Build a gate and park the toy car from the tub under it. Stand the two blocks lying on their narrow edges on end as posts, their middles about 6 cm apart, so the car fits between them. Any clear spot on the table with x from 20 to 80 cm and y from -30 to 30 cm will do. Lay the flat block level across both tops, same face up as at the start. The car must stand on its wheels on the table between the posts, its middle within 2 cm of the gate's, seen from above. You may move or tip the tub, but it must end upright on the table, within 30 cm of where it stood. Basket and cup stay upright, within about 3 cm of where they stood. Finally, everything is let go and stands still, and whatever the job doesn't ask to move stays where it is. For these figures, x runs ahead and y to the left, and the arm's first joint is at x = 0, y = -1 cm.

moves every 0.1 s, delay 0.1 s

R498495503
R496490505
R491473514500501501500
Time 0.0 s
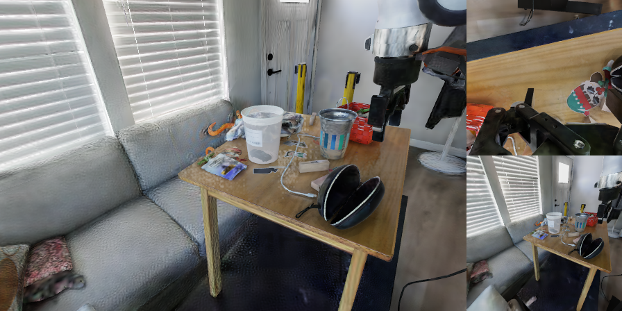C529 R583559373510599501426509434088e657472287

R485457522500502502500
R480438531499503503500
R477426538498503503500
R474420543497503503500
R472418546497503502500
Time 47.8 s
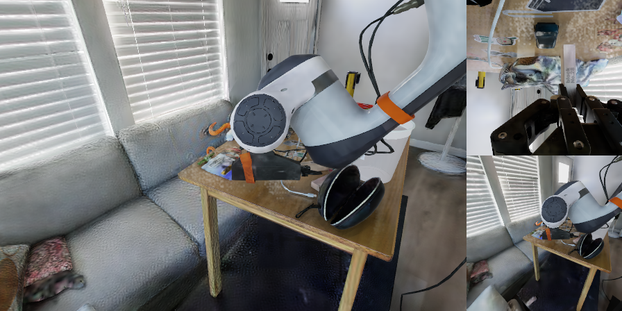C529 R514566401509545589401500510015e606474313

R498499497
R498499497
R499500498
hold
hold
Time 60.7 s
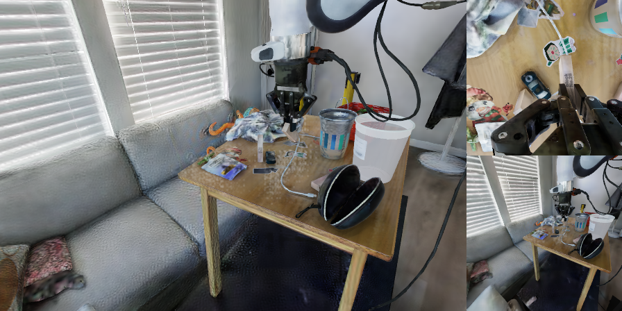C529 R533561397501600498575498434014e640479351

R484483507455465526490
R485488503453465521490
R485492500453465518490
R485499499460471513490
R486505499467477510490e448563538
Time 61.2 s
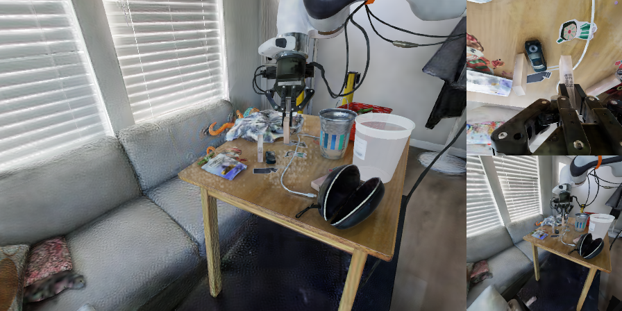C529 R532560400489587451596497472014e645500375

R489510500476485507490
R493511500484491505490
R497506502489495504490
R500501502492496504490
R502496503493497503490
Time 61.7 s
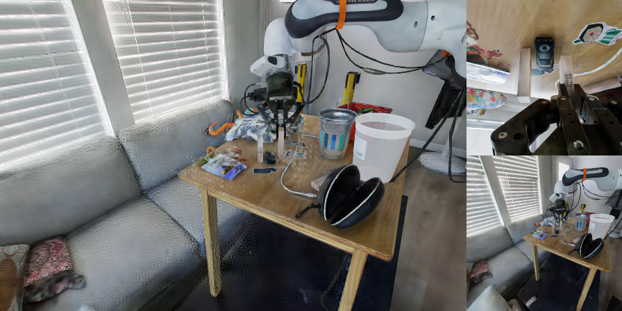C529 R528568399493575434599498487014e635514384

R502494502494497502490
R502494502494498502490
R501494502494498502490
R501494502494498502490
R501494502494498502490
R500495502495498502490
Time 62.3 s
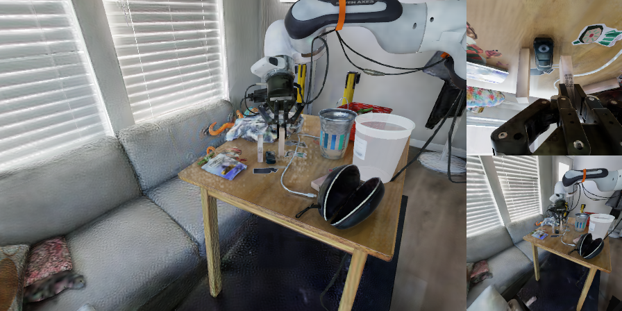C529 R529568399493574433599499488014e635515384

R499496502496499502490
R498498502
R499499501
hold
hold
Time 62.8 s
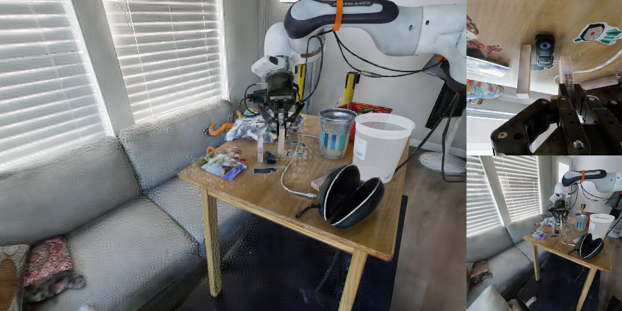C529 R528567400492570429599500489014e633516385

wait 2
R501502499
R501504499
R501510499
R501515498
R501518498
R500519497
R499516498
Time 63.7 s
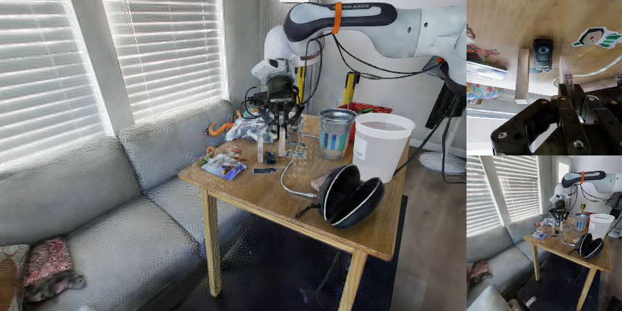C529 R529569400493570429599499490014e633517385

R498513499
R497510499503501500490
R497508500503501500490
R499506500503501500521
R501505501503501500521
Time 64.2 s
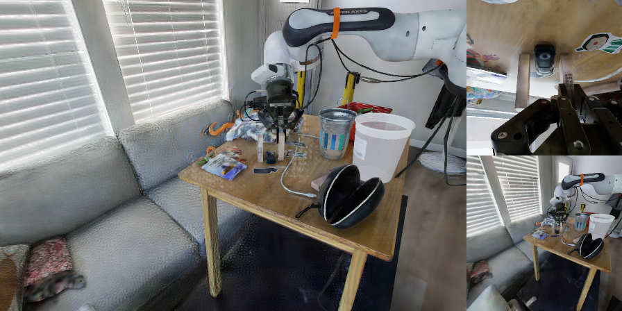C529 R528572399493569428599500490014e633518386

R502503501502500499521
R503501501501500499511
R502499501
R502498500
R501498500
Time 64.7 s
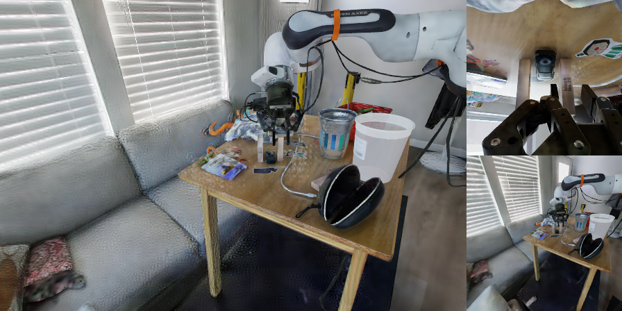C529 R528573400493570429599500489035e634518386

R501498500
R501498500
R501498500
hold
hold
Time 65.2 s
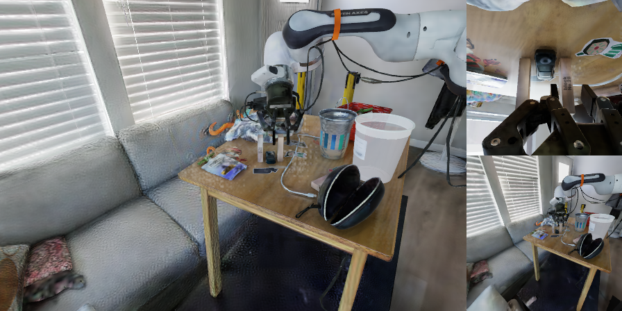C529 R528573400493571430599500489035e634518386

R502494500
R502488501
R502474502
R503460504
R506450497503496499540
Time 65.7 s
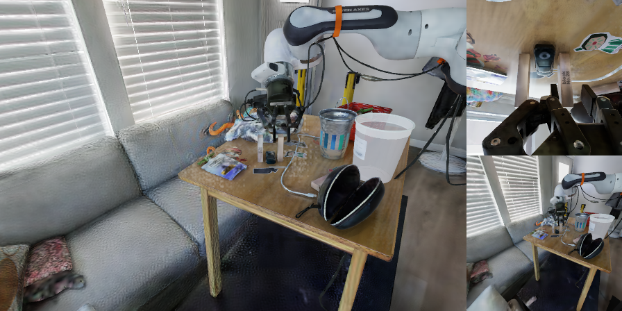C529 R529570400493571430599500490035e634516385

R509445489505492500540
R515454469511483500540
R521466454515476501540
R528488443520470502531
R534505439522467503521e533448466
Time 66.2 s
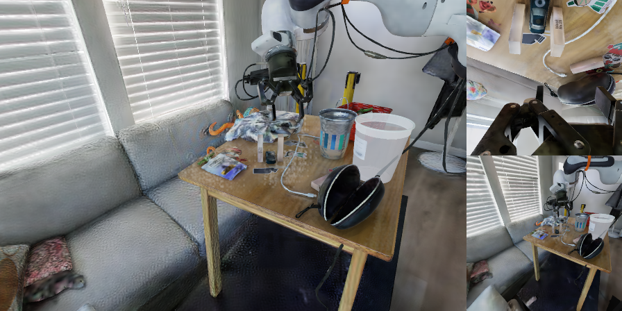C529 R532553391503578438600501506072e635507380

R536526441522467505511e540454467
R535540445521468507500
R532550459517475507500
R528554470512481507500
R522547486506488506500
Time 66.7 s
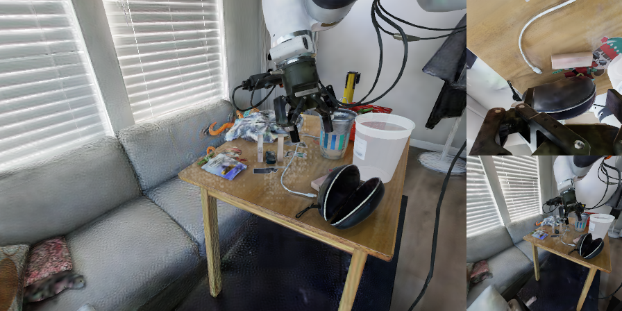C529 R542561369520591464591497542088e645495372

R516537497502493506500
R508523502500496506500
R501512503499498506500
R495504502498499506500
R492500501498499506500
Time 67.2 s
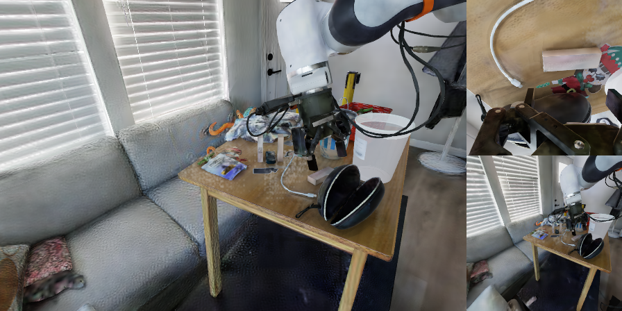C529 R550574366522593470587495548088e653494370

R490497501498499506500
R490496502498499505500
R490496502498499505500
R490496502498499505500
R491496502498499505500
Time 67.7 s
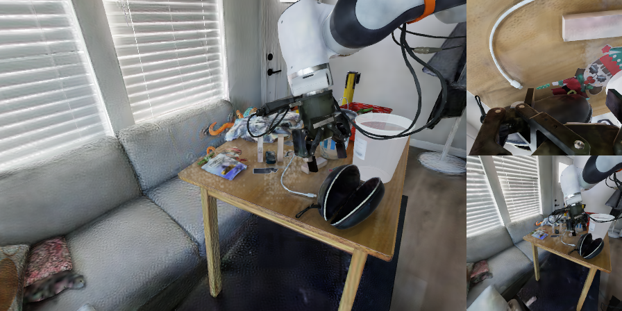C529 R550575366521593470587496548088e653494370

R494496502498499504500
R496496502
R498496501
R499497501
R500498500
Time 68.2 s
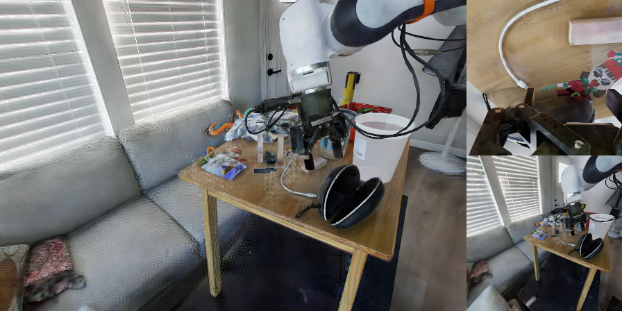C529 R548574367517593468587501549088e654496371

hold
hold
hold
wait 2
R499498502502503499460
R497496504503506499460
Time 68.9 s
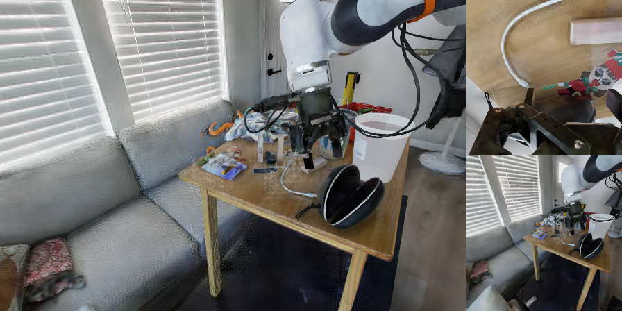C529 R548574367516593469587501549087e654496371

R493492509505516500460
R489488513508525501470
R488488515511535502480
R490489516514541502490
R494493513515544501500
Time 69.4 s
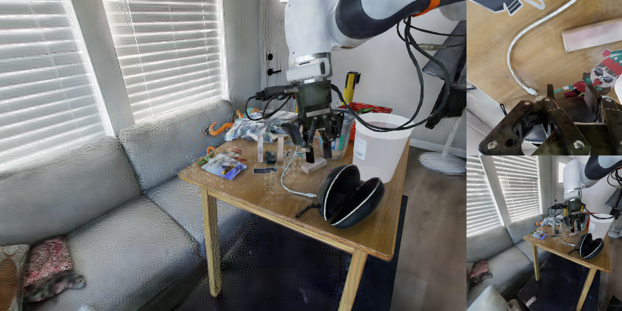C529 R544570371508596472596501528044e657494368

R497498511516545499500
R500502510516545497500
R501505510516546495500
R502507512516546494500
R502508514516547493500
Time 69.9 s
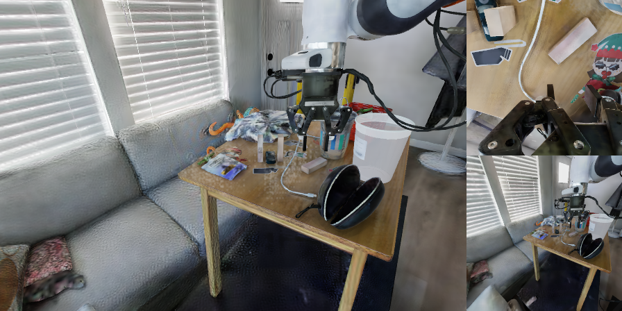C529 R543566375497599486597500475044e662486358

R503510517515546492500
R504511519515545491500
R506514520513539491500
R507516520511534492500
R506515517507525495500
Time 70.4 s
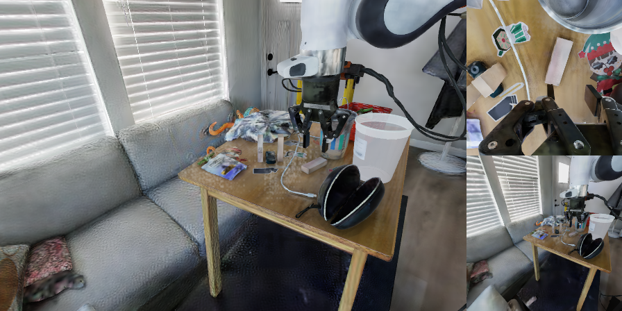C529 R546568380504600502573498431044e656477347

R504513514505518497500
R501509509502511499500
R499506505500508500500
R497504501500506501500
R496503500499506502500
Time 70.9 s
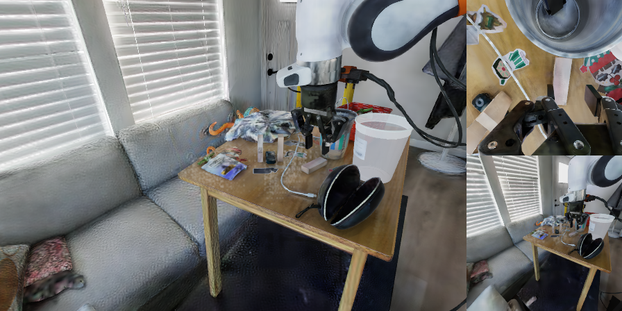C529 R549571384510599507562499422044e652474342

R495502499499505502500
R495502499499505502500
R497502500500504501500
R498502500
hold
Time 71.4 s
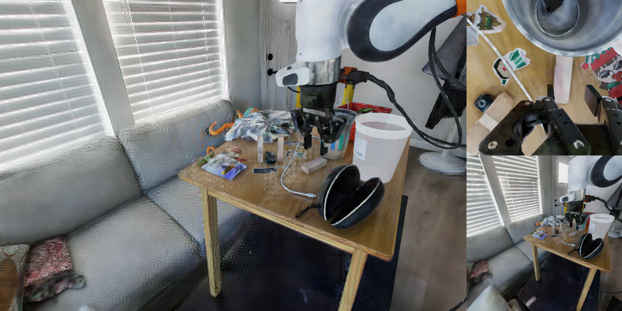C529 R548572384509599506559500419044e651474342

hold
hold
hold
hold
hold
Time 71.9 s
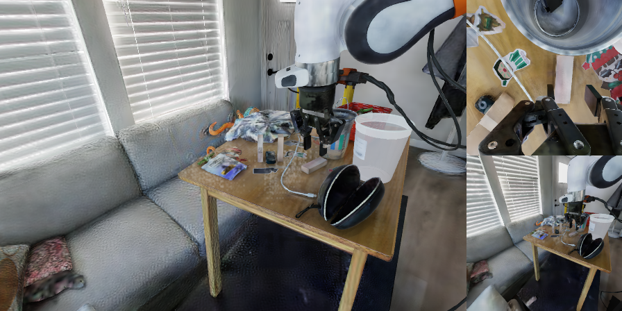C529 R548572385510599507558500419044e650473341

R500503500
R500506500499501501500
R500516500
R500525500499502500500
R501531499
R500532498
R499525497500501499493
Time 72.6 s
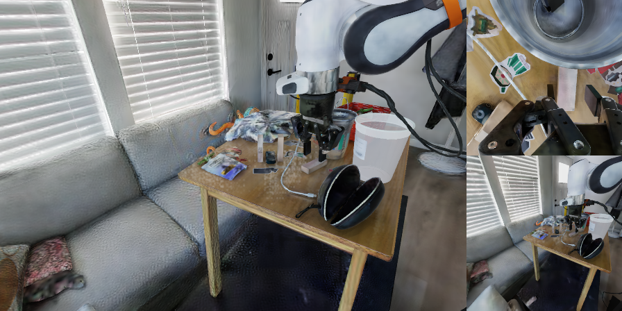C529 R548578386508600505556500417044e649473341

R498518497501500499493
R498510497501500500495
R498506497
R498504496
R499504496
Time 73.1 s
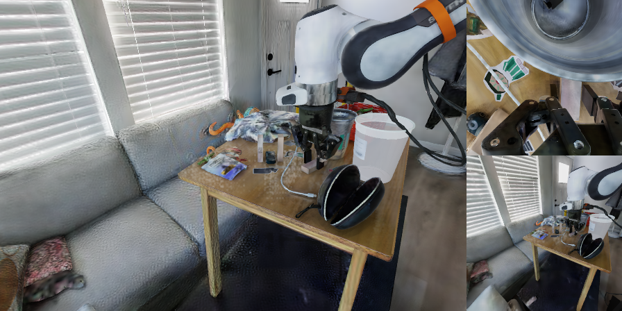C529 R548583386509599506555500417037e646473340

R499504497500499499463
R499503497500499499463
R499502498500499500467
R499501499500500500476
R500501499500500500476
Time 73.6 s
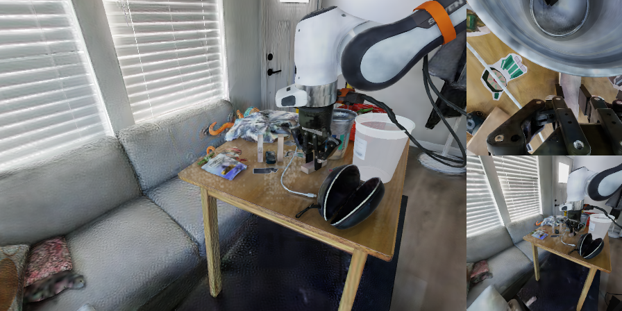C529 R548583385509599506556500417024e646473340

R500501500500500500476
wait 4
R499497499
R498493498
R496480496
R493468494
R490453494500501499490
R489443496499503499490
R485438501499509500490
R482436505498515500490
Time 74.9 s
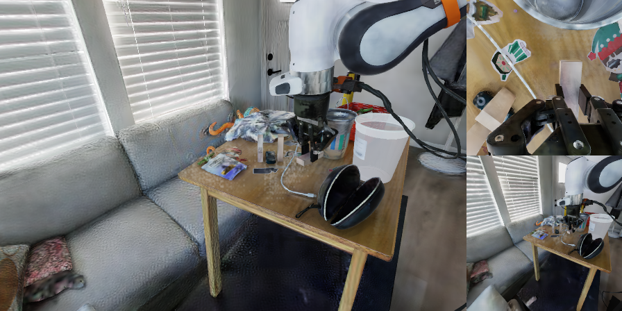C529 R543574383509599507555501416024e645472340

R478442511498522499490
R474448515499527498490
R471460522500530497490e436490458
R475468523501528495490e416492427
R479476522503523495490
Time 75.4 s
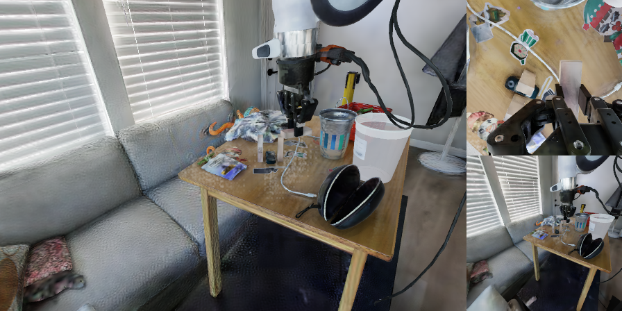C529 R533558386505600499529497404024e636471334

R477482527505522494490
R474493532506521492490e391527429
R477505534505517491490
R480515532504513491490
R487521524502507492490
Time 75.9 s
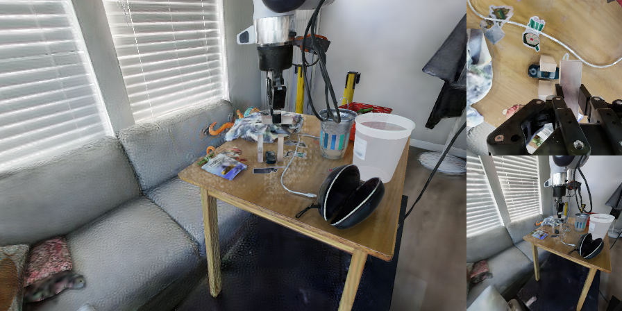C529 R523554393504600499498499400024e609473314

R493520516500503494490
R498512510498500496490
R500505505497499498490
R500498503496498500490
R500494502496498500490
